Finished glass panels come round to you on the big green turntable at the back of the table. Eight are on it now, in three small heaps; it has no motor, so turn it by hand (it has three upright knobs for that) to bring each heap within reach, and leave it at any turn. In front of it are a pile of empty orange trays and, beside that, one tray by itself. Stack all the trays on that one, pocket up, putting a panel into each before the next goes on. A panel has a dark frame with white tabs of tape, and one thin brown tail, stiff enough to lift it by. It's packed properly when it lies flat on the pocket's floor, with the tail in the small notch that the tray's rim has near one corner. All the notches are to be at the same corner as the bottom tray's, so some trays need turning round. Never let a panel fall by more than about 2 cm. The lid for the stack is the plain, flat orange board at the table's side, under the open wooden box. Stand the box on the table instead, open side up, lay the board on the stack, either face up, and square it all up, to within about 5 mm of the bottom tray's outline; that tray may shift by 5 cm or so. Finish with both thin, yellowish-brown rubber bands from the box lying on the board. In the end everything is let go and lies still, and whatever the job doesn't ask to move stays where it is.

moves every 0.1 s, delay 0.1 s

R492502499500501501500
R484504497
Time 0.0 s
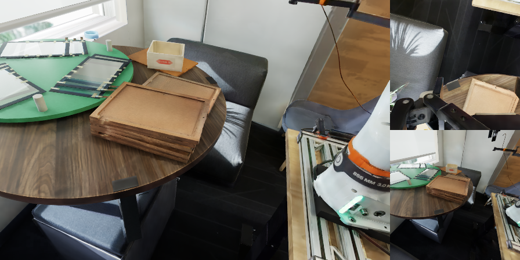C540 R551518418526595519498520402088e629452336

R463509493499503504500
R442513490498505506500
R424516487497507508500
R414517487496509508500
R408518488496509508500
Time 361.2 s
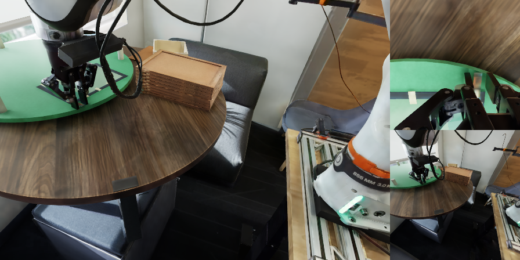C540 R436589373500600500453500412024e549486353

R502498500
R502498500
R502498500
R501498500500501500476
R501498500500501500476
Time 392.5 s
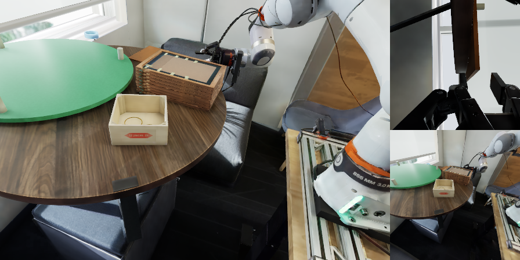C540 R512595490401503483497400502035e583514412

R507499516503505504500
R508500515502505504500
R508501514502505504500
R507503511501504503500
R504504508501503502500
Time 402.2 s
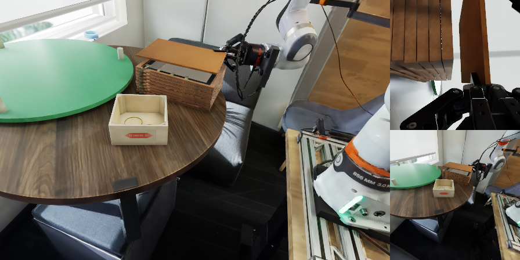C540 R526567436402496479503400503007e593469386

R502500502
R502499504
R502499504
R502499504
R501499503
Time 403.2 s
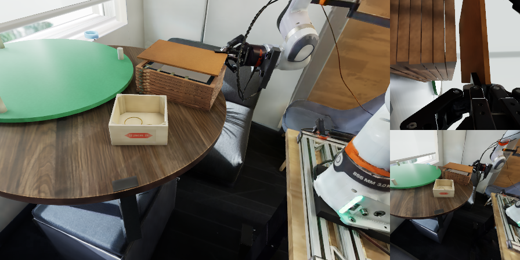C540 R527567436402497479503400502007e592470386

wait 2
R500506500
R500509500
R500510500
R500510500
R500510501
R499508501
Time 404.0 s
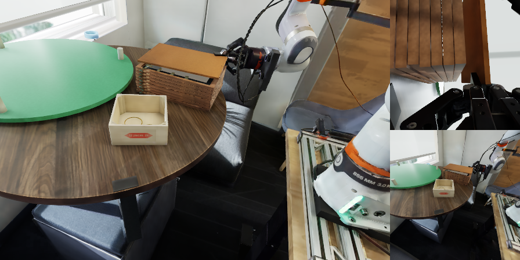C540 R527570436402497478502400504007e591471387

R499507501
R499507501
R499505501
R499503502
R499502502
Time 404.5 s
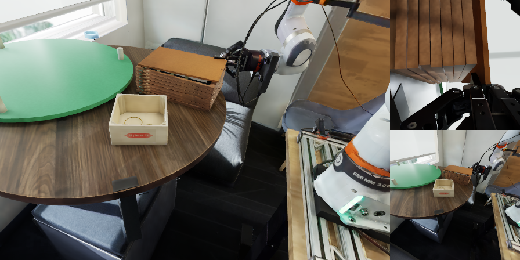C540 R527572436402497478502400504007e591472389

R499500502
R499500502
hold
hold
hold
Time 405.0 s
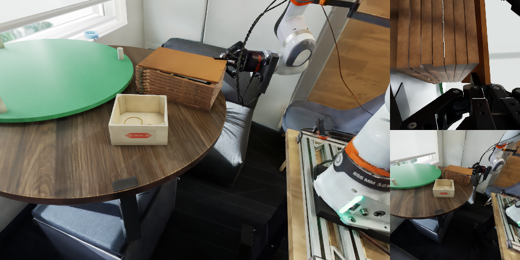C540 R527572436403497478502400503007e590473389

hold
R499499502
R499499502
R500499502
hold
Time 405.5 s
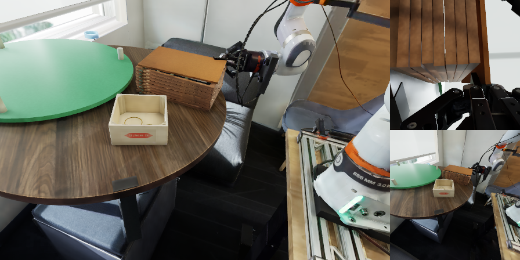C540 R527572436402496479503400502007e591473389

hold
hold
hold
hold
R500500499500500500521
R500500499500500500521
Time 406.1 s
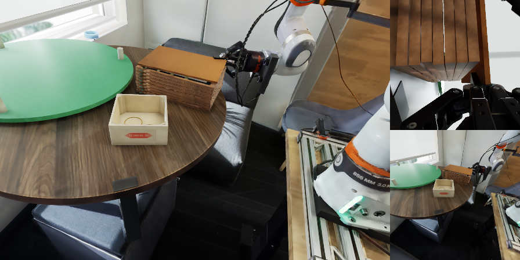C540 R527572436402496479503400502007e591473389

R500500500500500500520
R500503499500500499512
R500504500
R500505500
R500505500
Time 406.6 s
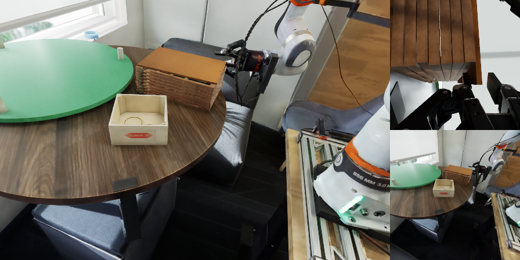C540 R527571436402495479504400502027e591473389

R500505500
R500505500
R500505500
R500504500
R500503499
R503502504500500495500
R506501509499500491500
R509499517498500483512
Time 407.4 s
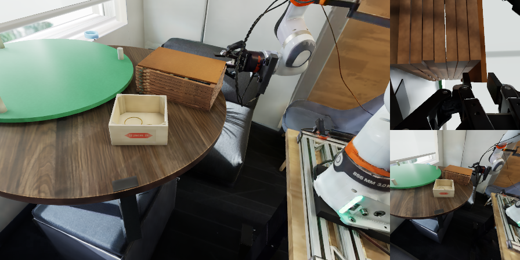C540 R527574438402499480501400502027e591472388

R512494523497499477512
R506491520496499469517
R499489514496500464509
R492489506496502461514
R488490500497503460507
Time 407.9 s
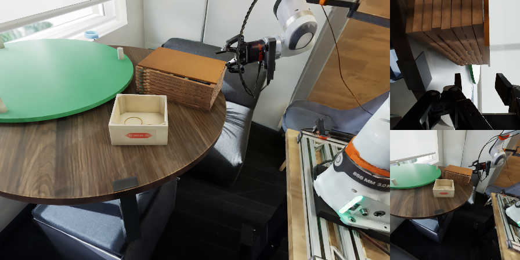C540 R529576447410540481458409507051e594464377

R488491497497505460513
R490494497497507461507
R493496498498509461513
R493498499499510461507
R492499501501511461512
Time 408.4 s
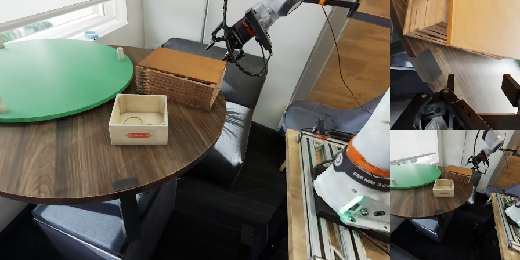C540 R525576447441580486419443515069e595457364

R491499503502512461507
R490500505503512462512
R490500507504513462507
R491503506505513464511
R492507505506512465506
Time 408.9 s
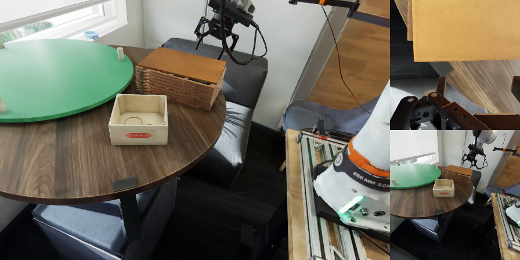C540 R520575446482598497405484526085e591457360

R496511500503509475505
R499512498502506484500
R505509500500503490500
R510504502500502493500
R510499503499501495500
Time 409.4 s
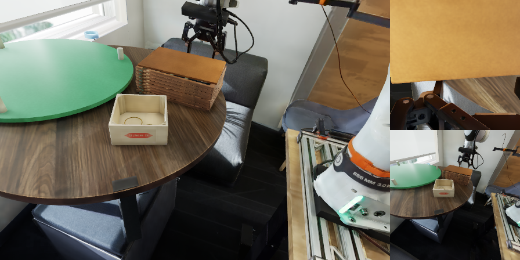C540 R517579445496600501405496531088e585459360

R509497502499501495500
R508498501499500496500
R507498500499500496500
R505499500499500496500
R503499500
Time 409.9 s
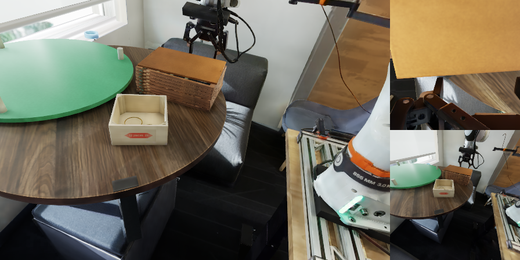C540 R519578445499600500405499532088e585460360

hold
hold
hold
hold
hold
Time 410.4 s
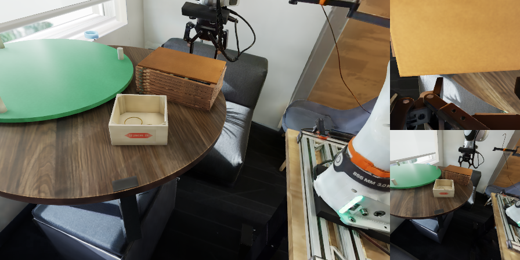C540 R519578445501600500405501532088e584460360

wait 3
R500499497
R500499494
R500498490
R500498488
R501498488
R503497487
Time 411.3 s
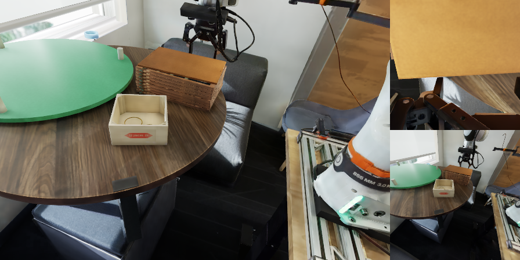C540 R518578444502600500405502532088e584460360

R504497485
R505497485
R504496484
R504496482
R504496483
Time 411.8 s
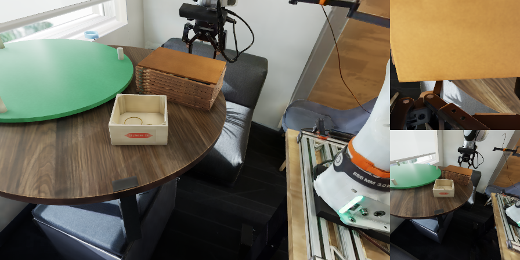C540 R518578443502600500405502532088e585459360

R504496485
R504497487
R504497488
R503498489
R503498490
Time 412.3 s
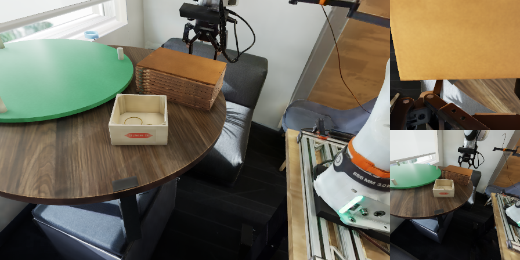C540 R519578440502600499405502532088e587458359

R501498493
R500499497
hold
R498501502
R497501503
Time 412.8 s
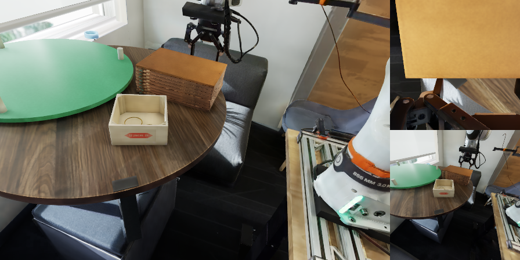C540 R519577438501600499405501532088e589457358

R497501503
R498501503
R498501502
R499501502
R499501502
R499501502
R499501502
R499501502
R499501502
R499501502
R499501502
R500501502
R500501502
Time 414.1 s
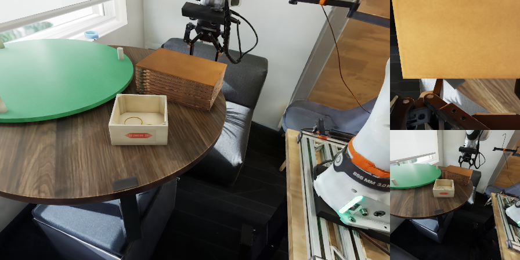C540 R519577439501600500405501532088e589457358

R500500502
R500500502
R501499502
hold
hold
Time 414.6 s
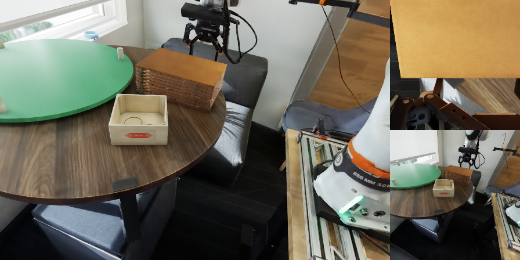C540 R519577439501600500405501532088e588458358

hold
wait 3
R502494504
R504489510
R502471507
R501455501499498500500
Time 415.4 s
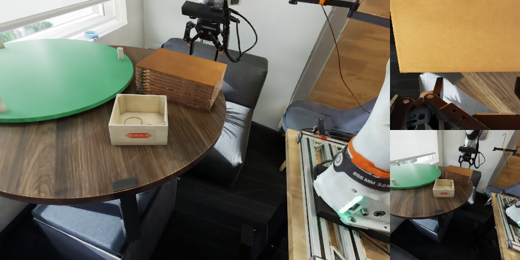C540 R518574442500600501405500533088e590457357

R490458474499492500488
R480467448499487500488
R471481425499484500480
R468492413499482499489
R469498410499482499480
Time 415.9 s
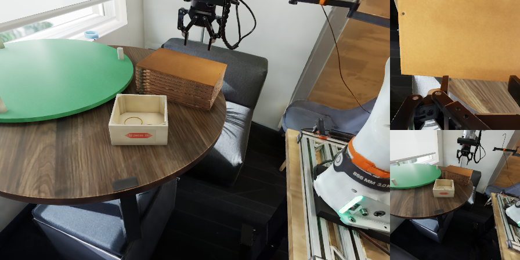C540 R508565428499600501402499518066e593455354

R472500412499482499489
R474499416499483499480
R474498419500483500489
R474498420500483500480
R474498420500482500489
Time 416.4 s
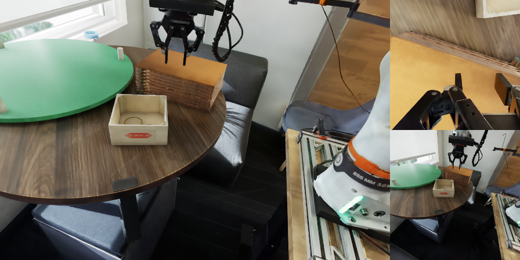C540 R492565393500600499400500492040e594454348

R473498421501482500480
R472498422501483500488
R472502428501484500482
R471505435501485500490
R478514458501489499491
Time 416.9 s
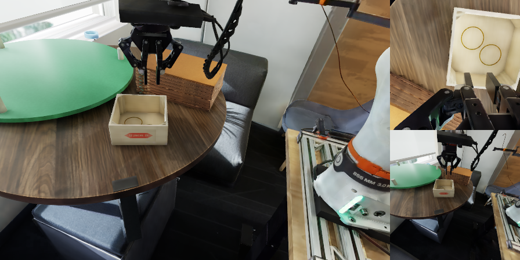C540 R482565365500600499404499472016e592454344

R485522477501494499500
R491519494
R495513501
R496506502
R497501502
